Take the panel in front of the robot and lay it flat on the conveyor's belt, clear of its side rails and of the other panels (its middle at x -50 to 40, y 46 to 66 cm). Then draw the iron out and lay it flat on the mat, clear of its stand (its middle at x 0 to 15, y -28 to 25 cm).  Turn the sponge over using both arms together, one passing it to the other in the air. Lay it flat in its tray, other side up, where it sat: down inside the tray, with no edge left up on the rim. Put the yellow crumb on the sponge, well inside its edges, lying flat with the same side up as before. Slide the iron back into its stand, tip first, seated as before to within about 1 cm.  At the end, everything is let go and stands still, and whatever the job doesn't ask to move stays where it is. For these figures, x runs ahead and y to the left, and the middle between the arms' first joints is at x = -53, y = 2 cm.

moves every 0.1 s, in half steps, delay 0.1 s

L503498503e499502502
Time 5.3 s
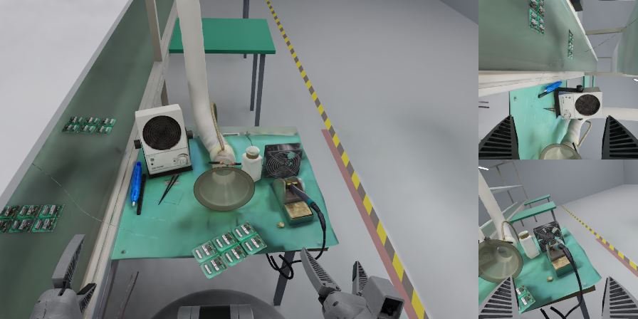C543 R555659345497535594596528493119e551623179 L423657339493534594497406534119e448623175

L511494512503504505500e496510505
L522490523507508511500e491520511
L540484536511514515500e485530519
L556476546513520519500e480540525
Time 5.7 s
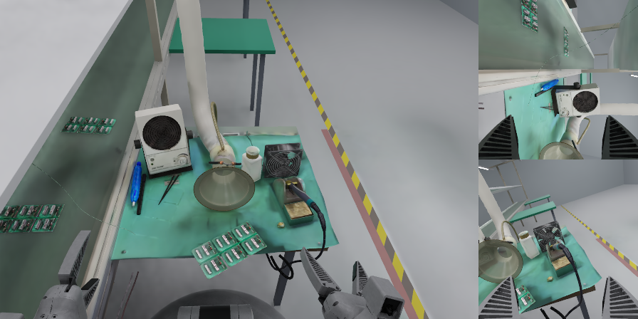C543 R555659345497535594596528493119e551623179 L426656342495531595503405531119e447625177

L572472551515524523500e476548532
L586468556520528527500e474552538
L601470557521532531500e469556544
L615472556522534533500e465560554
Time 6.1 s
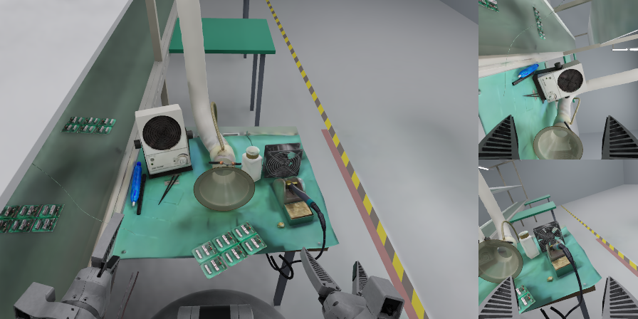C543 R555659345497535594596528493119e551623179 L441651352507520598524405518119e442634183

L627476553522538536500e463560560
L635484547522540539500e462560568
L640494538522542542500e462556575
L639508529521542543500e461552579
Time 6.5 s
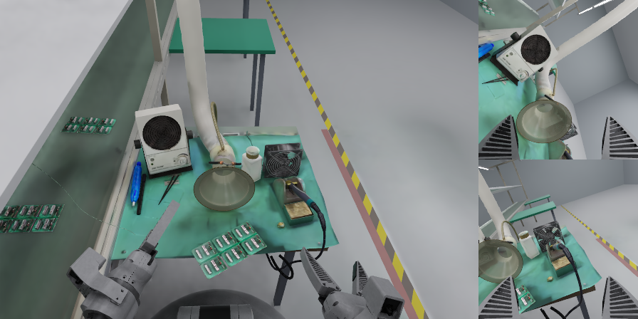C543 R555659345497535594596528493119e551623179 L466648362529511595551414494119e435646196

L631522523520542545500e460548583
L621538517517542548500e459542588
L608552514516540550500e459536591
L588562513513536550500e462528590
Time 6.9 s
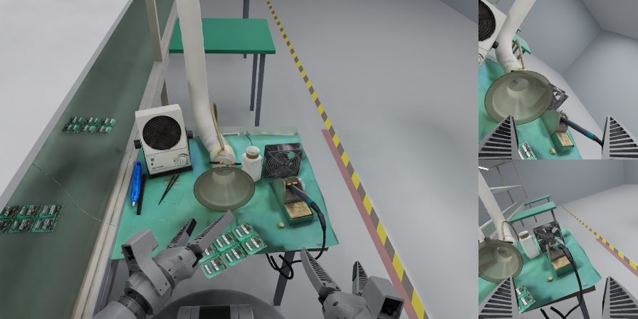C543 R555659345497535594596528493119e551623179 L492655366552513585571438466119e428655212

L565570512509534549500e463522589
L544574513507530548500e464516587
L524576518509524546500e465510580
L506572521506520544500e469504575
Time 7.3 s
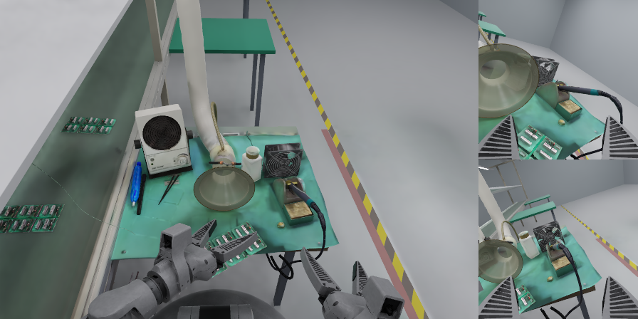C543 R555659345497535594596528493119e551623179 L504670368562528573578467446119e421659229

L489566522502518541500e473502571
L480556525502514535500e477498562
L477548522501510530500e479496550
L476538519502506525500e483496540
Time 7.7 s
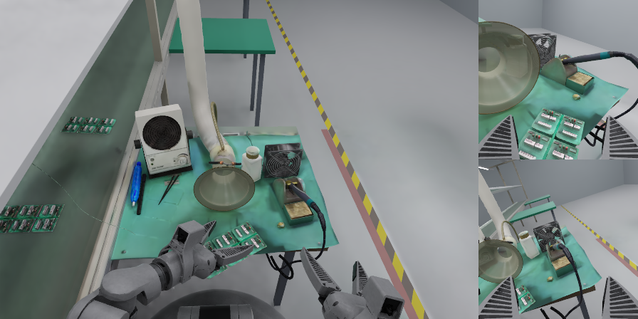C543 R555659345497535594596528493119e551623179 L502683373561543567577490437119e416659241

L480526515502504520500e487496528
L486516507500502510500e493498518
L495508503e496498507
L497504500
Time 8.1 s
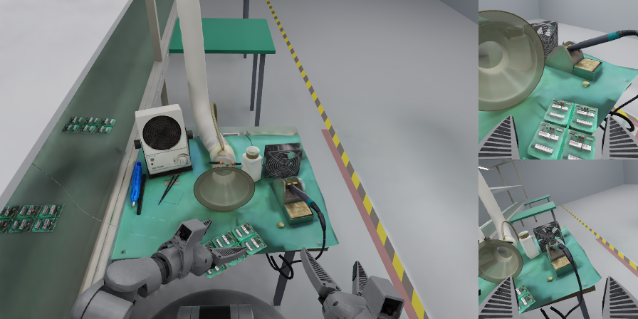C543 R555659345497535594596528493119e551623179 L499688375557549566576499435119e414659247

hold
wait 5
L501510498500500500492
L503520497500500500492
L504524495502500501487
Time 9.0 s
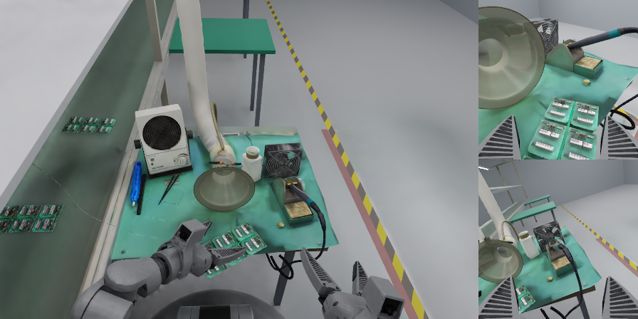C543 R555659345497535594596528493119e551623179 L499689375557549566576499435113e413659247

L504524495500500503491
L501526496499500502489
L500526497500500500493
L500526497502500501494
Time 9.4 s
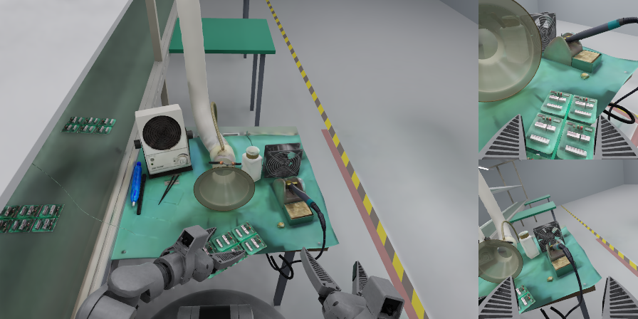C543 R555659345497535594596528493119e551623179 L500694374557550565575499434096e414659245

L498526499
L500526500
L499526502
L499518502
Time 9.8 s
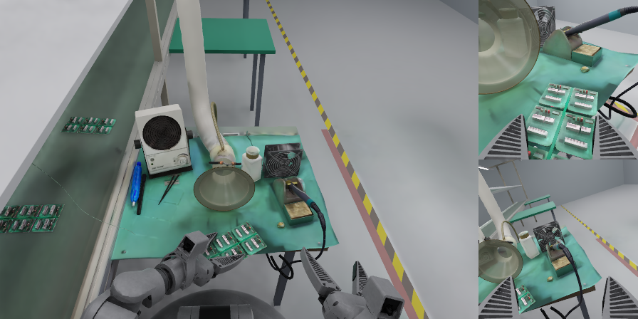C543 R555659345497535594596528493119e551623179 L500699373557550565575499434092e413659244

L499510502
L499504502500500500481
L498504499500500500481
L498504499500500500488
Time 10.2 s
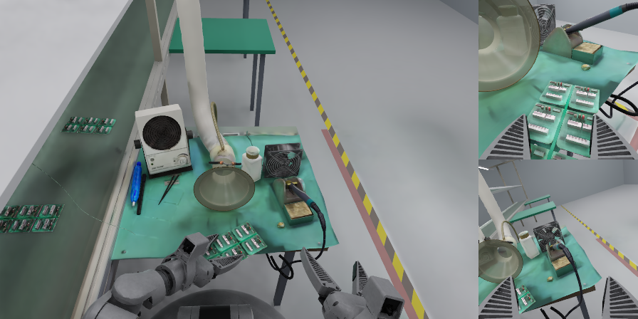C543 R555659345497535594596528493119e551623179 L500700374557549565575499434086e413659243

L498504499500500500489
L498504499500500500489
L498484499
L498464496
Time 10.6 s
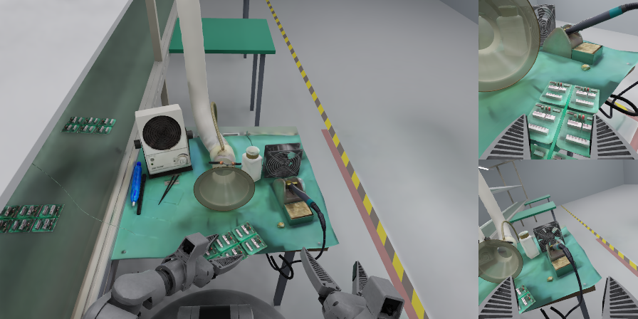C543 R555659345497535594596528493119e551623179 L500700374557549565575499434086e413659243

L497442485
L494434472
L494438464
L492442462
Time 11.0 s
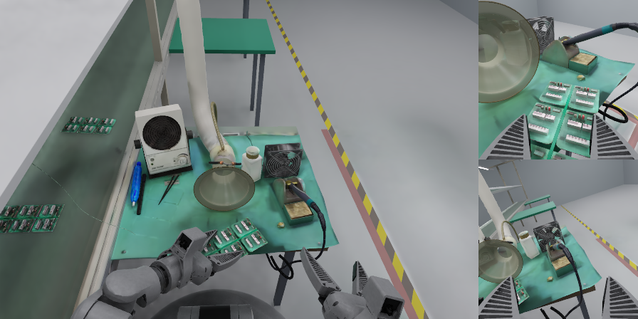C543 R555659345497535594596528493119e551623179 L499689370557549565575499434086e412658242

L494468479
L497490495
hold
hold
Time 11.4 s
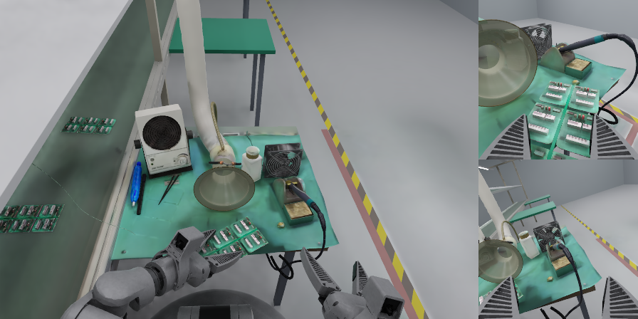C543 R555659345497535594596528493119e551623179 L498683366558549565575499434085e412658241

hold
L491498505500498500490e501500498
L469494516501494498490e504500493
L440486531504486495490e507502482
L413482542504482493490e512502473
L385484545503478490490e515502466
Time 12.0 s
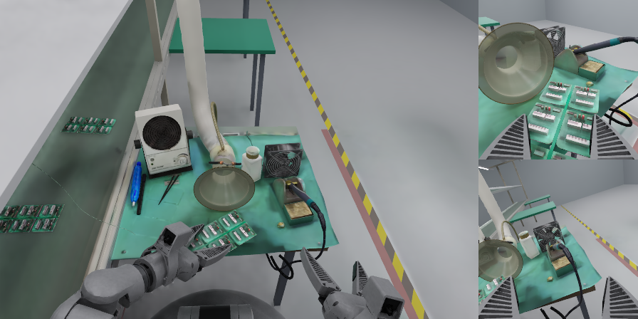C543 R555659345497535594596528493119e551623179 L488681371553548570580499440085e412658238

L356488542505472491490e520502457
L334496529504468493490e522500448
L313506509502466491490e526498444
L296516487501466493490e530496439
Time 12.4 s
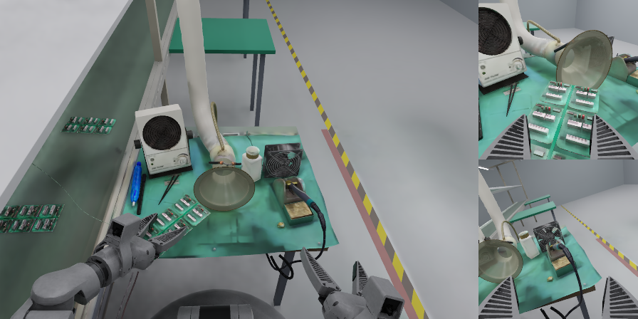C543 R555659345497535594596528493119e551623179 L454679379539543581591496458085e415658229

L293526461498466496490e532492436
L294532436498466499490e536488434
L301538414497466500490e539486434
L318542397495468503490e541484438
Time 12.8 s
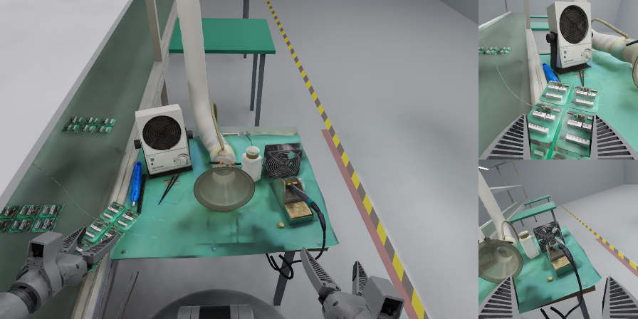C543 R555659345497535594596528493119e551623179 L409684370517543588598495483085e421656217

L343538389493472502490e539482444
L369536389492476504490e535482451
L398528400495480503490e532484461
L427520422495486503490e524486471
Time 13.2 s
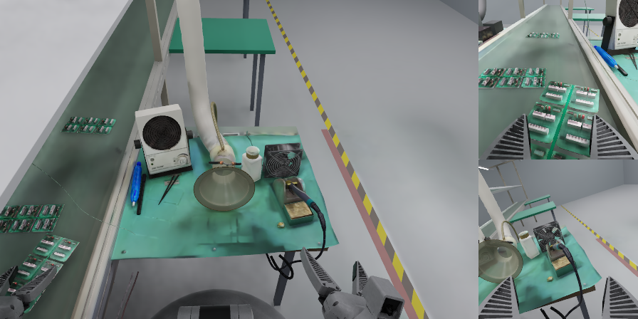C543 R555659345497535594596528493119e551623179 L376690348498548588600498503085e428653206

L461514453497492500490e514492483
L488506483e508496494
hold
hold
